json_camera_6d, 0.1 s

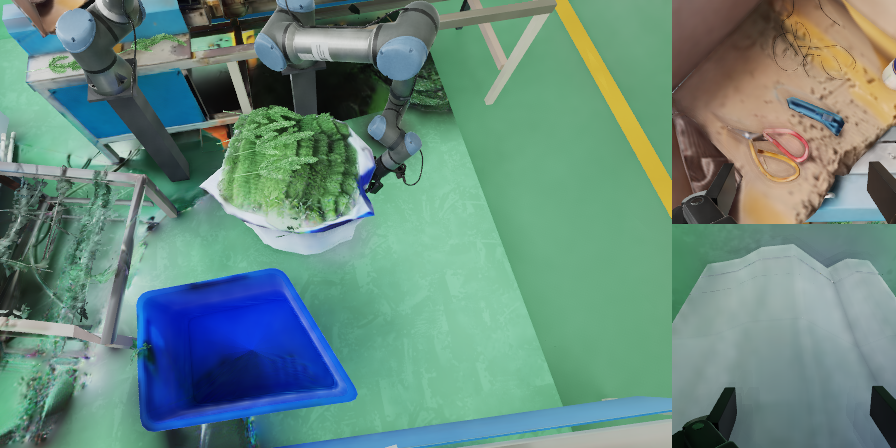R 106 -170 1618, -55 40 73, 18 91 -37, 88. L -903 -982 1103, -8 -9 99, 98 -17 7, 87. Camera 1014, 2 -37 -93
{"right": {"position": [0.106, -0.170, 1.618], "rotation": [0.814, 0.074, 0.576, 0.179, 0.912, -0.370], "gripper": 0.088}, "left": {"position": [-0.903, -0.982, 1.103], "rotation": [-0.167, -0.980, -0.105, 0.982, -0.175, 0.067], "gripper": 0.087}}

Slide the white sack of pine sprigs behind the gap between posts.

{"right": {"position": [0.085, -0.170, 1.618], "rotation": [0.804, 0.078, 0.590, 0.178, 0.915, -0.362], "gripper": 0.088}, "left": {"position": [-0.903, -0.982, 1.103], "rotation": [-0.167, -0.980, -0.105, 0.982, -0.174, 0.067], "gripper": 0.087}}
